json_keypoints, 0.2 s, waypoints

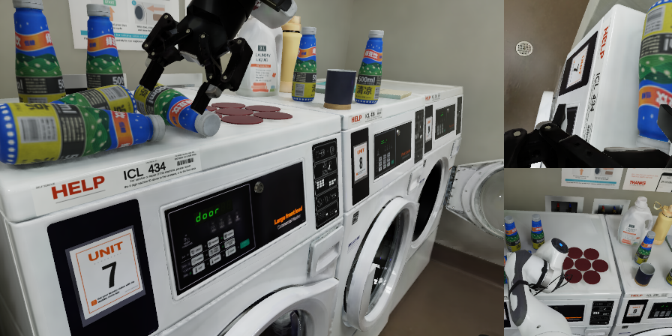R 573 166 76, 11 54 -84, 96 15 22, 85. Camera 202 432 145, 61 -72 -33, -75 -66 5
{"arm": {"points": [560.1, 101.8, 176.2, 522.9, 158.8, 64.4, 623.8, 174.1, 87.6]}}

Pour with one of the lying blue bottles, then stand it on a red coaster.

{"arm": {"points": [609.4, 111.8, 185.6, 577.9, 182.4, 80.0, 680.6, 180.0, 99.6]}}
